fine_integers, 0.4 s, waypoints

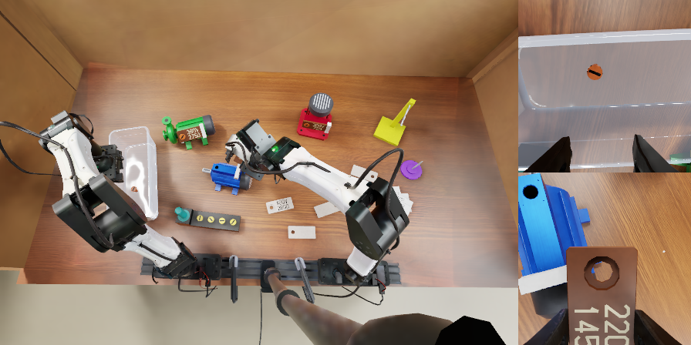R 303 70 136, 32 34 -89, 88 -44 15, 40. L 244 456 150, 0 0 -100, 98 18 0, 37. Camera -37 23 930, 36 2 -93, 4 -100 -1
30307,7045,13608,-24764,-15891,-6985,3955,24392,45581,15023,20127,24114,-38,3675

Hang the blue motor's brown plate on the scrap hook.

33088,-6452,16012,-27328,-10538,-12235,2930,24393,45583,15032,20127,24114,-15,3790
